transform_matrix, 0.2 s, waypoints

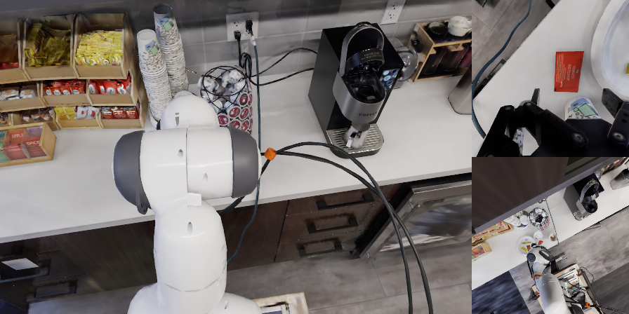R 511 -7 65, 15 -14 -98, 68 74 0, 84. Camera -147 -64 1078, 58 -6 -81, -12 -99 -1
matrix: -0.720 0.677 0.151 0.511 0.662 0.736 -0.140 -0.007 -0.206 -0.001 -0.979 0.065; gripper: 0.084

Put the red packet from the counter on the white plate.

matrix: -0.721 0.676 0.152 0.512 0.661 0.737 -0.140 -0.006 -0.207 0.000 -0.978 0.064
